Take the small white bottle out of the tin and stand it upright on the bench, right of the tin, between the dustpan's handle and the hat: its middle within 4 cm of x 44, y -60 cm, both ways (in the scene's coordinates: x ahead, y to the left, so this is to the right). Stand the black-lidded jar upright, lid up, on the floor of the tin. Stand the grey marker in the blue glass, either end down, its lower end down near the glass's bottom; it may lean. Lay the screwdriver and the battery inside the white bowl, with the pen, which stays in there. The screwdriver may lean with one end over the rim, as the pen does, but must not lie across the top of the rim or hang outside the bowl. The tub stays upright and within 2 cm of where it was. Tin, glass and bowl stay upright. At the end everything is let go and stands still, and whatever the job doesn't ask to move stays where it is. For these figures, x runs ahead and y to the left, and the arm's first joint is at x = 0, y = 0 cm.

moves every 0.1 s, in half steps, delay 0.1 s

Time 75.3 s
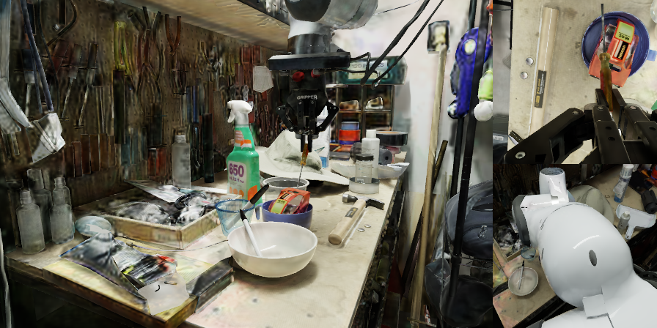C511 R530528424499600491405502532011e603422343

R460508414500468502490
R458508417500468502490
R458510417500468502490
R458512417500468502490
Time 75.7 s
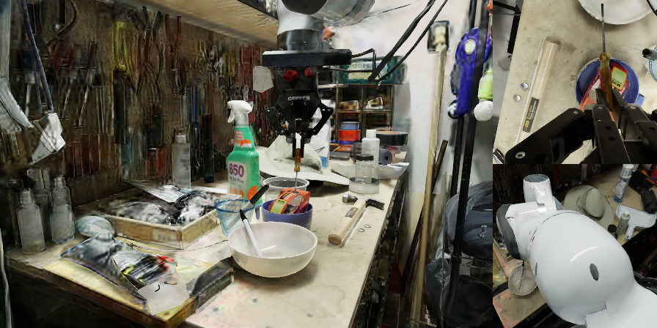C511 R523529411499599489402501518011e605421340

R459512421500470502490
R461530430500474502490
R461548439500478502490
R466554454500484502490
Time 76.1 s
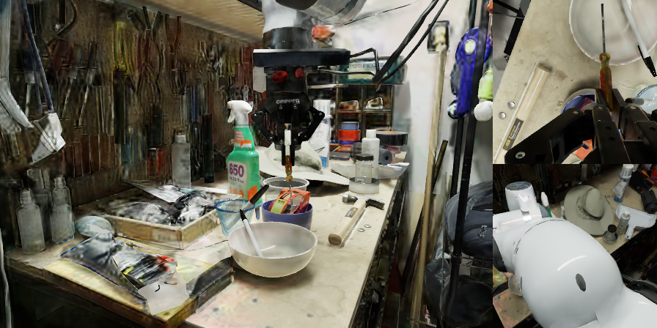C511 R517530398501599487400502504011e605420338

R468572472502490502490
R469580486503494504490
R471582496
R476566503
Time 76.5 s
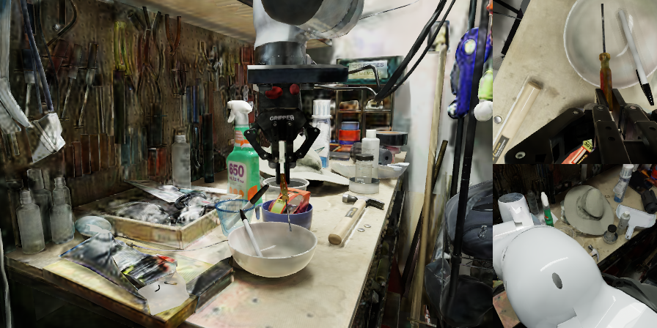C511 R514538392502599486400502498011e602421338

R479558506
R481548506
R483546506
R485542505
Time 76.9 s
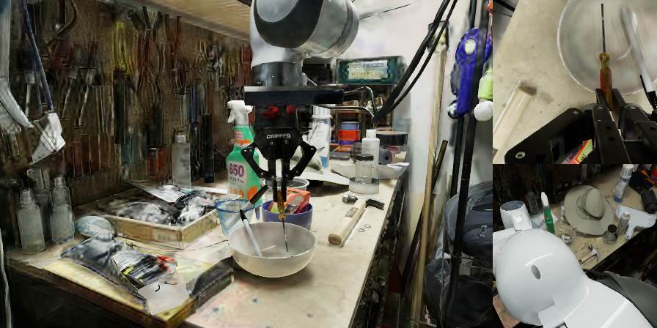C511 R513545392503599486400502498011e597423338

R485534507
R487532507
R487532507
R487534507
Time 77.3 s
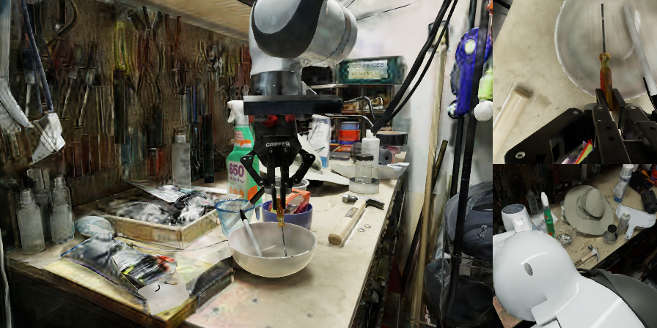C511 R513548392503599486400502498011e595423338

R487532507
R487530507
R487528507
R487524507
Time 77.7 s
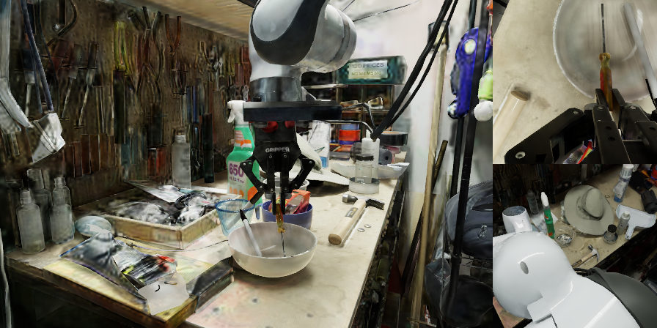C511 R513550392503599486400502498011e594424339

R489520506
R489518506
R489516506
R491514506
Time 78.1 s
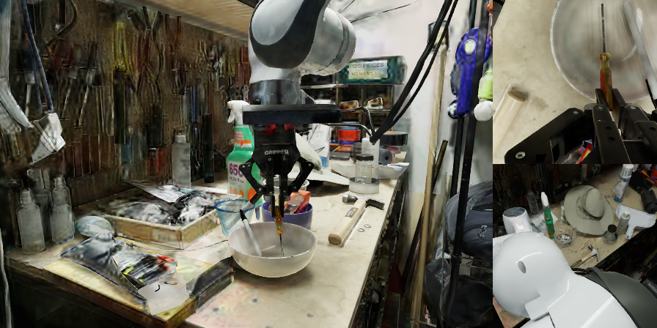C511 R512551392502599487400502498011e593424339

R495512505
R499506504
hold
hold
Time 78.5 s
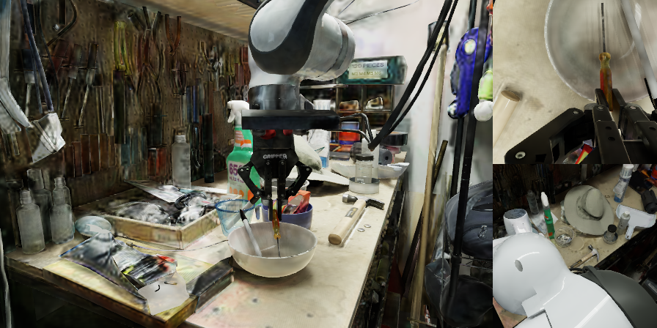C511 R511553393501599487400500498011e592425339

hold
hold
R500500498500500498516
R500500498500500498516
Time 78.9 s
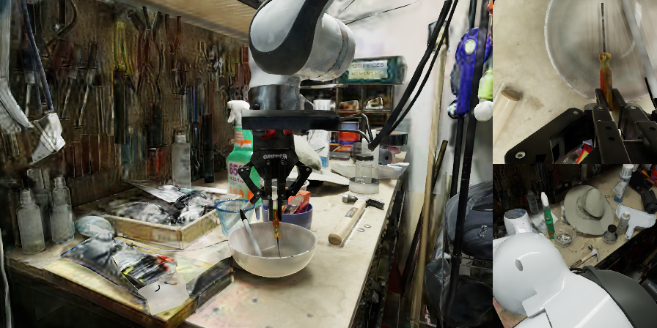C511 R511553393501599487400500498011e592425339

R500500498500500498515
R500498500500500500505
hold
hold
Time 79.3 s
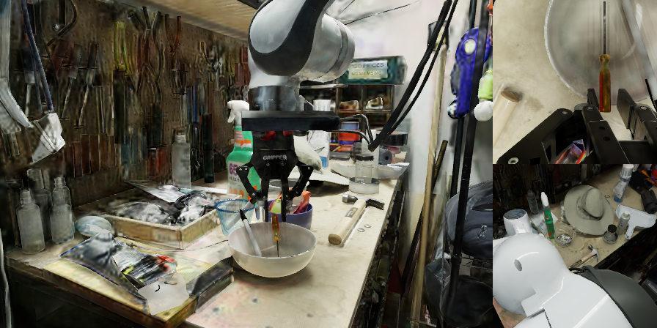C511 R511553393501599487400501497026e592425339

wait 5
R500482500
R502466500
R511434504
R522406506
R539408531505498497500
R553420550509498496500
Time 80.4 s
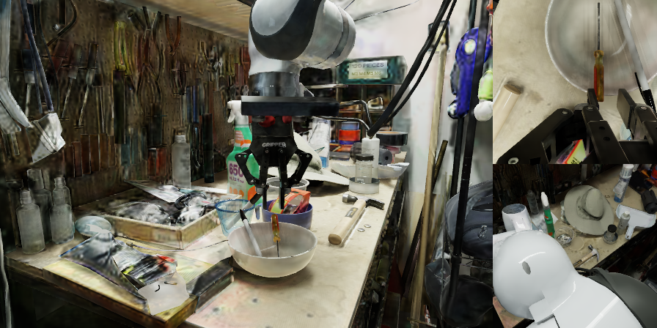C511 R511546394499599488400499497026e596423339

R554448552509498496500
R556472562509496496500
R555490568511494496500
R556498576511492496500
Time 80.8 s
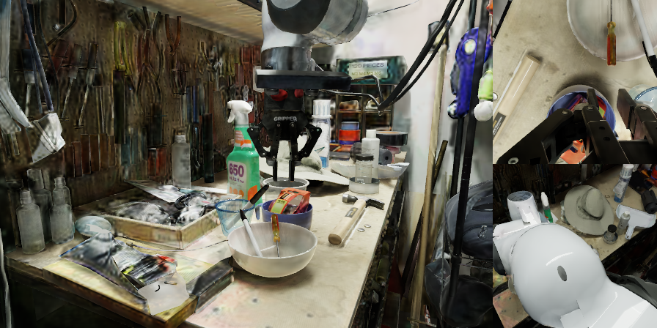C511 R517537403499600492400498496026e602421339

R546502586514490497492
R536504595514490499492
R526506599514490499495
R517510605514490497500
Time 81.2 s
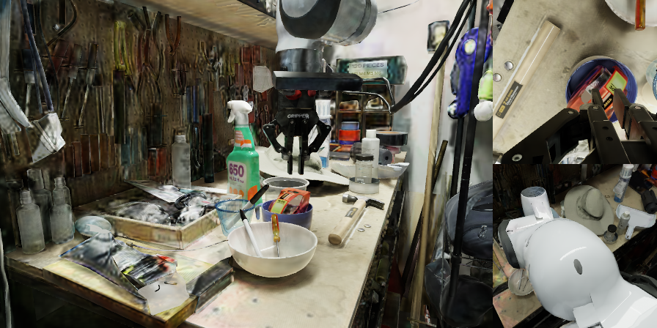C511 R524537414498600497400498493018e603421341

R512514610516490497500
R506516611515490495500
R501516584511492496500
R498516582509494496500
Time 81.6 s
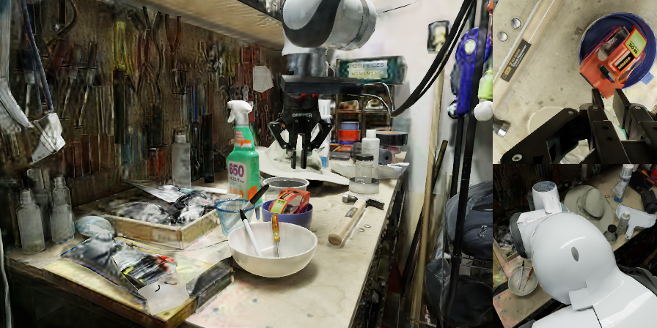C511 R527537428498600503401499490018e600423343

R498516588510494498500
R499516596510492500500
R498516578508494498500
R496524572508494498500
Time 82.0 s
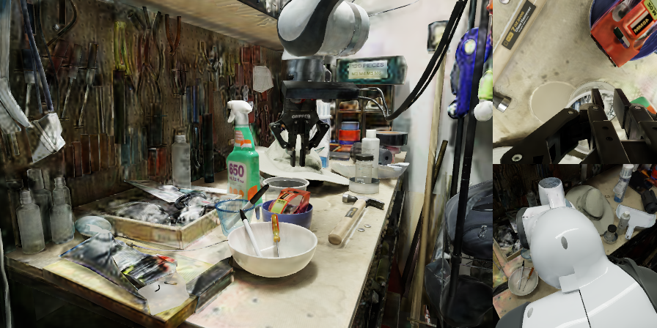C511 R528538440498600507401499487018e595426346

R491528563506496499500
R490530559506496499500
R491530555
R490526549
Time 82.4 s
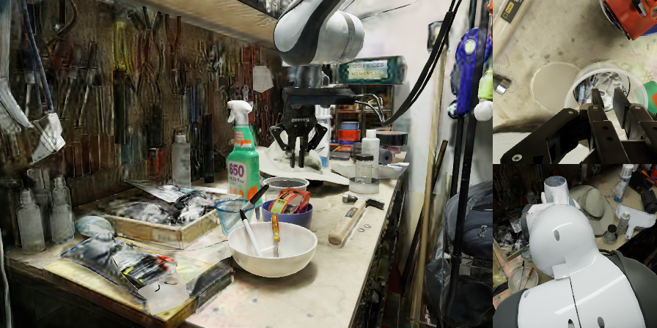C511 R529540448499600509401500486018e591429350

R490522539
R488520531
R487520525
R486520523
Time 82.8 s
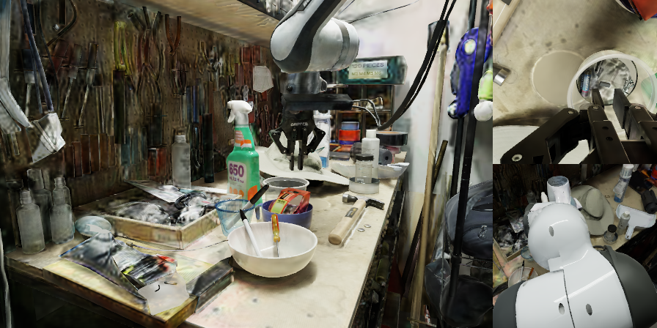C511 R529543452499599510401501486018e588431352

R486522521
R486522523
R488520519
R487514515
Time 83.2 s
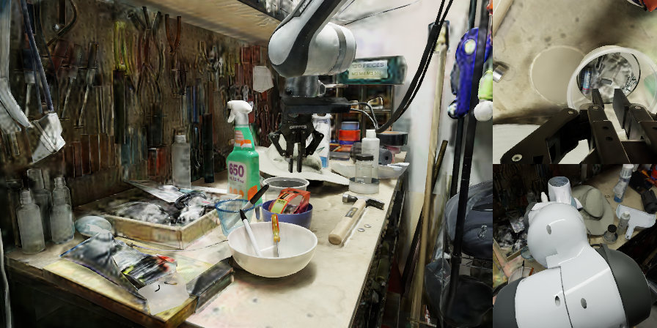C511 R529545454499600510401501486018e586433353

R488512511
R487508507
R489508506
R489508506
